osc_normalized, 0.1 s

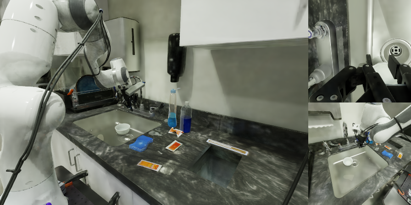R 642 218 86, 31 -6 -95, -94 10 -32, 32. Camera -88 -480 404, 78 56 -27, 58 -81 0

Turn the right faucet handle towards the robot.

[0.060, -0.025, 0.019, 0.001, 0.002, 0.015, 0.28]
